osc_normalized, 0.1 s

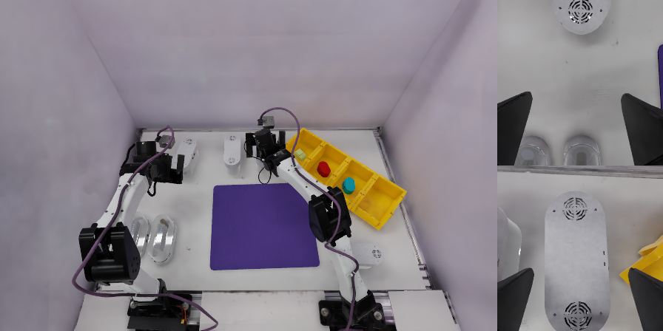R 579 -21 114, 84 8 -53, 10 -100 1, 94. L 413 329 150, 62 -6 -79, -10 -99 -1, 90. Camera -83 6 989, 55 3 -84, 4 -100 -1

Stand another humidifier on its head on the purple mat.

[0.000, 0.006, 0.012, 0.008, -0.005, -0.002, -1.00, 0.088, -0.005, -0.004, 0.000, -0.006, -0.011, -0.91]
